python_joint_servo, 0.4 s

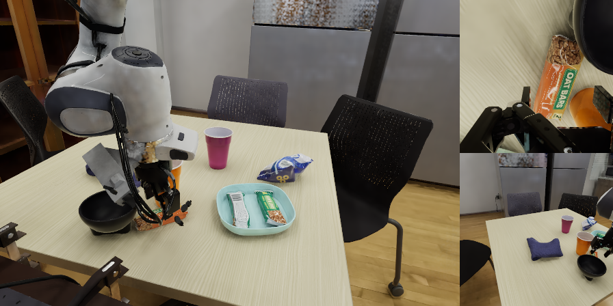R joints -41 39 37 -147 48 198 -35, 438 -39 53, 24 12 -96, 44 87 21, 70. Camera -3 -340 435, 86 27 -43, 32 -95 4
arm.servo_j([-0.710, 0.683, 0.648, -2.559, 0.845, 3.460, -0.610])
arm.gripper.move(0.070)

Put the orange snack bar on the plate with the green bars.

arm.servo_j([-0.686, 0.811, 0.604, -2.482, 0.795, 3.514, -0.619])
arm.gripper.move(0.069)
